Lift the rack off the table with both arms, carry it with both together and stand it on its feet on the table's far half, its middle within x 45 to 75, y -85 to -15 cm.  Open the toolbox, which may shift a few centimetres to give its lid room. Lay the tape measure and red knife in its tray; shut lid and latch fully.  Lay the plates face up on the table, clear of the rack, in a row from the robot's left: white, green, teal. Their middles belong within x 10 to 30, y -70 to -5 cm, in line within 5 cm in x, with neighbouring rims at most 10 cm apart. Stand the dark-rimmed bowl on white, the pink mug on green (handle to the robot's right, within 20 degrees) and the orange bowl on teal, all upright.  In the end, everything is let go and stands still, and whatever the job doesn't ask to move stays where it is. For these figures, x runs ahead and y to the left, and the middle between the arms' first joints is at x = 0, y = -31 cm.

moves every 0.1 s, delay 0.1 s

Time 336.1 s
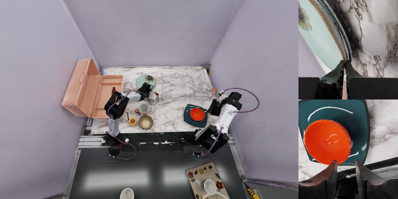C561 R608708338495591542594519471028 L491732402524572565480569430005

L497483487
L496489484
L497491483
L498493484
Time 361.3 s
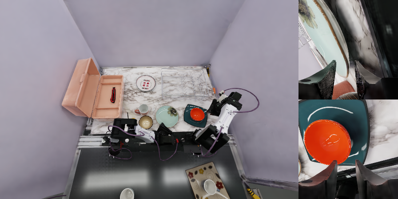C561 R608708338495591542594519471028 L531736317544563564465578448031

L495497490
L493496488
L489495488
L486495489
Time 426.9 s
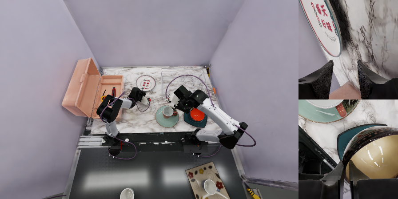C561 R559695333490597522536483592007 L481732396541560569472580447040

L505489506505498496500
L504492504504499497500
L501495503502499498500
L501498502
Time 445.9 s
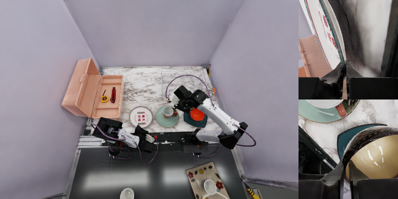C561 R559695333490597522536483592007 L485735317521552582491585448005

L496503501500500502514
L496503501500500502505
L496504501
L495508498497500503495
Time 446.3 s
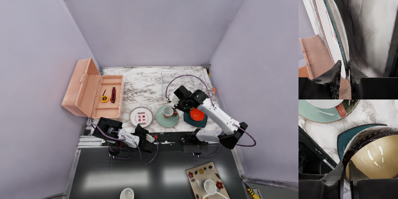C561 R559695333490597522536483592007 L485733318522549584492587451010

L495509498496500503500
L495509498496499503500
L495509498496499503500
L495509498496499503508
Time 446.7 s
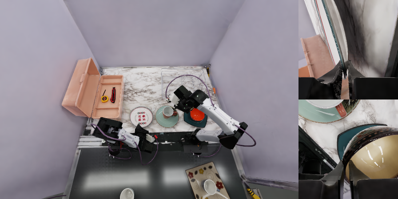C561 R559695333490597522536483592007 L485734318522549584491587451009

L495508498497499502508
L496506498497499501506
L498503499
hold
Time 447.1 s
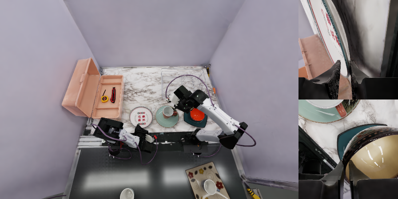C561 R559695333490597522536483592007 L484736318520552583489585449016

hold
L501499500500500499511
L501499500501500499511
L501499500501500499508
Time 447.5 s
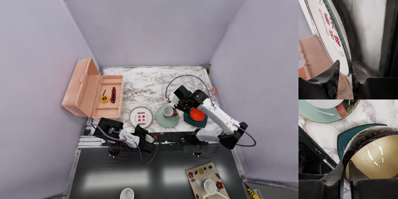C561 R559695333490597522536483592007 L484736318520553582489585448026

hold
hold
hold
hold
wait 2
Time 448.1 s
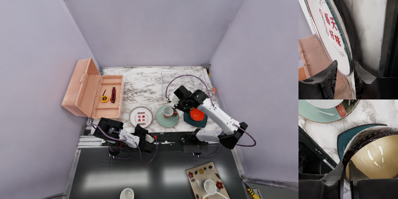C561 R559695333490597522536483592007 L484736318520553582489585448026

hold
L499499495
L498499489
L496498485
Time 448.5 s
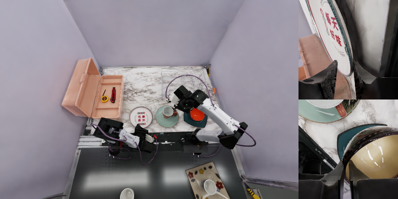C561 R559695333490597522536483592007 L484736317521552583491585449026

L497497482
L498493482
L497491483
L495483485498498501500
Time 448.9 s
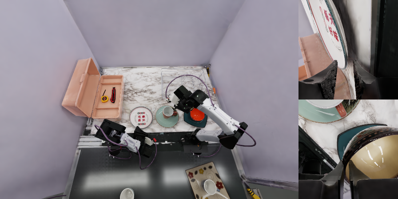C561 R559695333490597522536483592007 L484735313523550583490586451026

L494477487498497502500
L494471492497496502500
L495466496496495501500
L495463508493492499500
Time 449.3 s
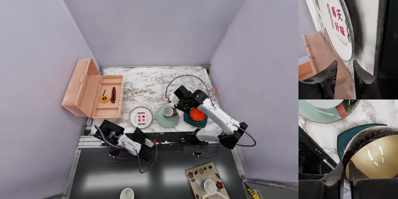C561 R559695333490597522536483592007 L484729310523549584491587452026

L496461518492489498500
L495467521492489499500
L496467524491490500507
L496469524491492500507
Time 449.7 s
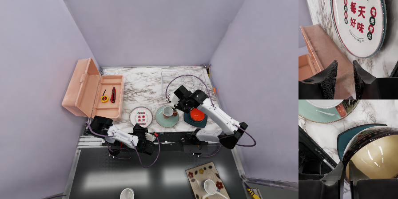C561 R559695333490597522536483592007 L484717316517552584506584447028

L497469525491492499505
L497468527491492497500
L497468527490492496500
L496470526490493496500
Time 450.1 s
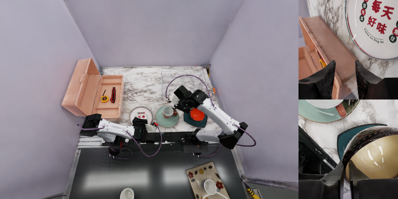C561 R559695333490597522536483592007 L482708327508556583517581444033

L496469526491493494506
L495468526491494493506
L495470525492495492505
L494468526492495491500
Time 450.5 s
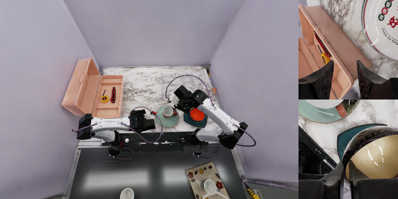C561 R559695333490597522536483592007 L478700336501559581528577443038

L494468526493495489500
L495468526493495489500
L493467527495495488506
L492467526495496487506
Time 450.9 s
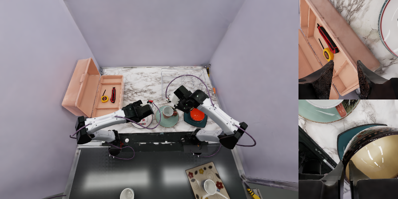C561 R559695333490597522536483592007 L472690347494563578543572445040

L490468526496496487505
L489467526497496486500
L488466525498496486500
L488466525498497486500
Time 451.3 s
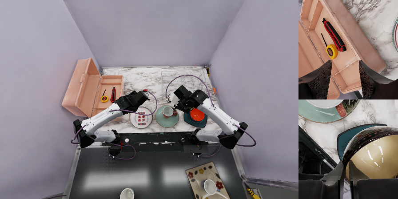C561 R559695333490597522536483592007 L465681356491564576556566451045

L486466524498497487505
L485469524498497488505
L484470524498498488500
L493480516498501491500
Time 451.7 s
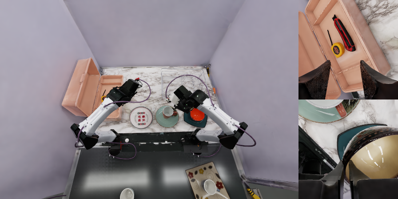C561 R559695333490597522536483592007 L456671365488565575569560459049

R493494500500496500494 L492478515499501491500
R485489499500493500494 L490477516500501490500
R479483498500490500494 L483471520501498489500
R481485499500491500494 L486474517502499490500
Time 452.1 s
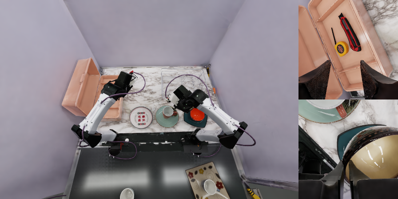C561 R556693333489597522533483593007 L448665370486566574576555465049

R480487497499490499494 L488474515503500490500
R478489495499488498494 L487475514502501490500
R472487494499485498494 L478470518503498489500
R476490496499487499494 L484474515504500491500
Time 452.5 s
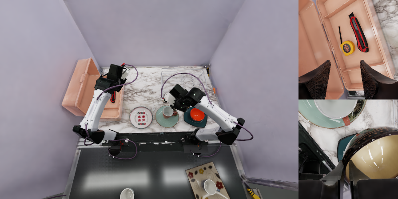C561 R551690333487597521525483595007 L441659374485566573582550472049

R476493497500486499494 L485475513504501491500
R473496496499484499494 L485475512504501490500
R467497494499482499494 L479470515505499490500
R459498494499479499494 L474467515506498490500
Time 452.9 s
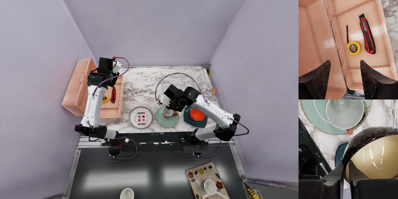C561 R543688332485597519512482598007 L431652378482565573587545481049

R457498495500478500494 L475469512506499490500
R461498496500480501494 L482474509505501491500
R458497496500479501494 L482475508506501491500
R454496496500477502494 L483475507506502492500
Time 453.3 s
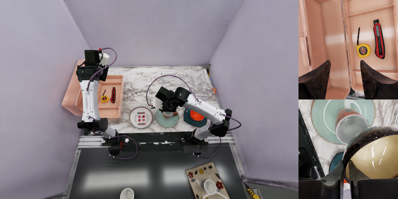C561 R532689331483598515491484598007 L418644381478564574592539494049

R459496496500480502494 L487478507506503493500
R459498495500479502494 L483476506509502494500
R459498494500478502494 L480477505511502494500
R461496495500480502494 L481476506512502495500
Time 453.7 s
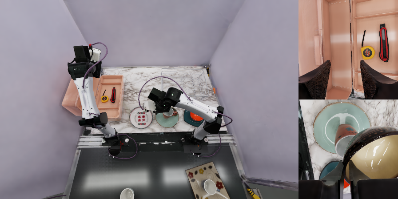C561 R522689331481597512475484596007 L410639382476562575594535501049

R456498494500478502494 L480481509511504496500
R455500492499477501494 L483488513509507497500
R463499493499480501494 L488491515507508498500
R462504491499478501494 L486493518506509499500
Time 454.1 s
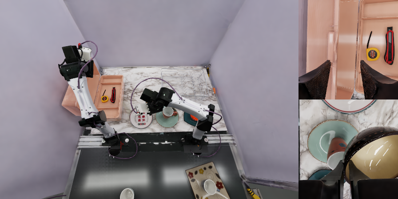C561 R509689331478597509458482589007 L400638380474561575595531508049

R463510490499477500494 L485495520506510500500
R468508491499480500494 L488493517506509500500
R467517491498482501494 L485493515506509501500
R469524491498483501494 L485493517506509501500
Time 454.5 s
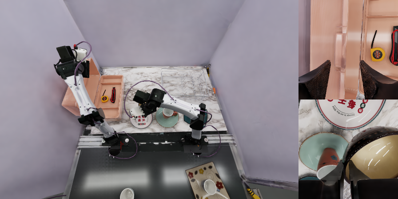C561 R499693330479598504442484580007 L393642382475564573596528508049

R473530492499487502494 L484494516507509501500
R476537491499490503494 L484494514507509501500
R483532491499493502494 L492491512508510501500
R485529492499495503494 L499490513508510502500
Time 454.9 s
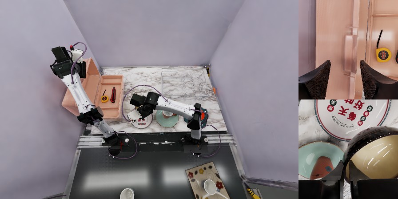C561 R495701329480598502436485575007 L387644383475565572596528508049

R484521494499496505494 L503490515508510501500
R485523494499497505494 L505490514507509501500
R488517493499497504494 L505486513508508502500
R489513493499497504494 L505486513508508502500
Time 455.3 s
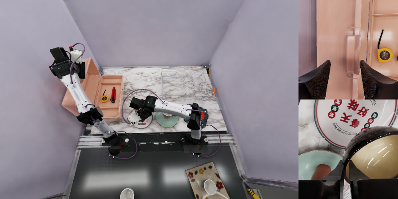C561 R494709329480598502435485574007 L386645383477565573596527506049

R489510493499497504494 L504487511508507502500
R490510492499497503494 L504489508506506501500
R492511492499497503494 L503493504504504500500
R492511492499497502494 L503495500
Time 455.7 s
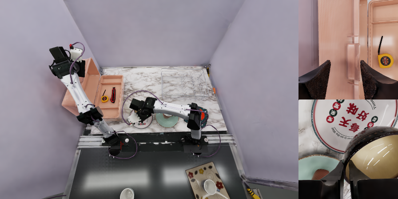C561 R492712329478598502435484574007 L387642386480560577596529502049

R493512492499497502494 L501497498
R493511492499497502494 L501497497
R493509492499498502494 L500497497
R494506492499498502494 L500498497
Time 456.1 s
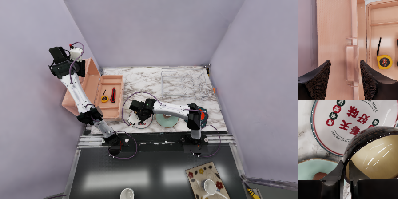C561 R492715329478598502434484574007 L387642386482560578596528501049

R494504493499498502494 L500498497
R495503493499498502494 L501498497
R496503493 L501498497
R496503493 L501498497
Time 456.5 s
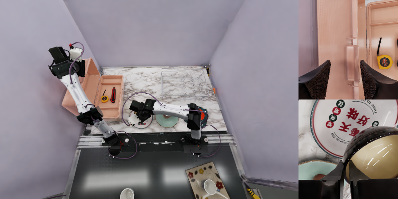C561 R491715329477597502434483574007 L387642386482560578596528501049

R497502494 L501498498
R497501495 L500499498
R498500498
hold
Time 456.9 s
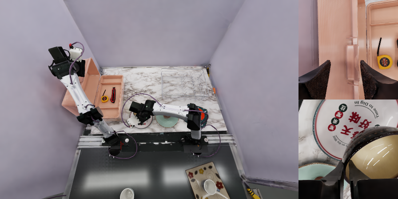C561 R490716327477597501433483573007 L387641386482559579596528501049

hold
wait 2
R500505500
R500511500
R500518499
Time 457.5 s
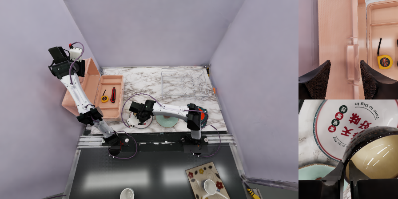C561 R490717327476597501433483573007 L387641386481559579596529501049

R500521499
R498521500
R496519500
R496513500
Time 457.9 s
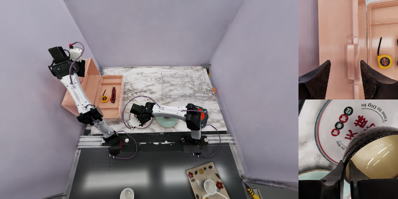C561 R491724327477597500433484573007 L387641386481559578596528501049

R496511500
R497510500
R497511500
R498512500
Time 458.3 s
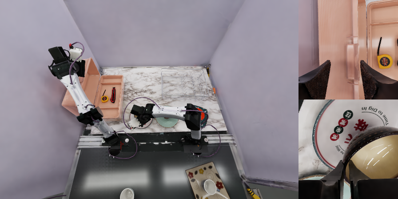C561 R491726327476597501433483573007 L387641386481559578596528501049

R499510500
R499512499
R500513499
R500512499
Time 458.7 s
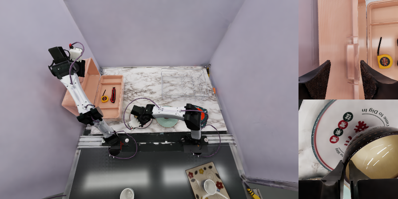C561 R490728327475597501434482573007 L387641386481559578596528501049

R499512499
R499513500
R499512499
R500512499
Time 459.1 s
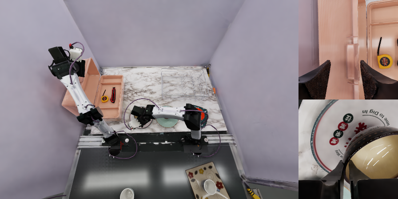C561 R490729327474597501434481573007 L387641386481559578596528501049

R501510499
R501509499
R501509499499500498514
R501509499499500498508
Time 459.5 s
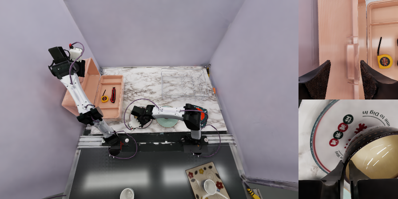C561 R490730327474597501434481573007 L387641386481559578596528501049

R501508499499500498507
R503507499499500497500
R504507498499500497500
R504504498
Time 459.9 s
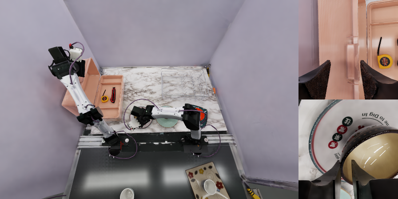C561 R489731327475597501434482573015 L387641386481559578596528501049

R503501499
R503500499499500499513
R503500499499500499513
R503500499500500499510
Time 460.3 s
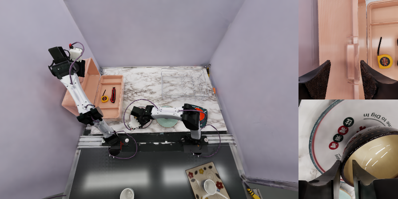C561 R489732327475597501434482573022 L387641386481559578596528501049

R503500499
R503500499
R503500499
R502500499
hold
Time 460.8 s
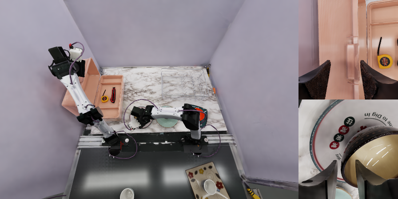C561 R490732327476597501433483573027 L387641386481559578596528501049

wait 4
R501492500
R501486499
R502479498
R500472499
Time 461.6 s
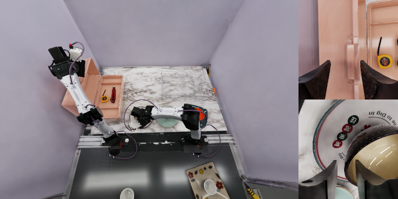C561 R492732326479598500433486572027 L387641386481559578596528501049

R496465500501500503500
R494459501501501504500
R494450502501501505500
R496443501501501505500
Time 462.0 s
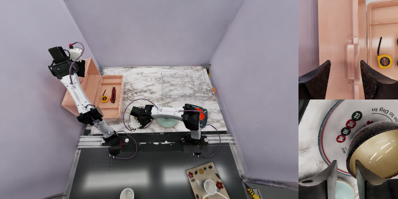C561 R492728325481598499432487572027 L387641386481559578596528501049

R500437502501501505500
R504435502501502505500
R519444504501505504500
R533454507501507503500
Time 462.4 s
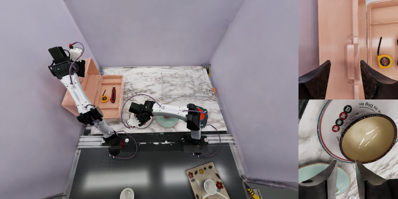C561 R491715326478598500432485572027 L387641386481559578596528501049

R539465508501509502500
R544472511501510501500 L500503501
R547479514501512501500 L501506501500500501500
R547483515500512500500 L501509501
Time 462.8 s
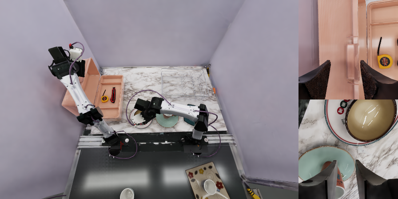C561 R502705326477597501437484576027 L387642386481560578596528501049

R547482515501512501500 L501511501500499502500
R546480515501512502500 L501506502502499504500
R545481513501512502500 L501503503503500505500
R546482513501512501500 L501503504504500505500
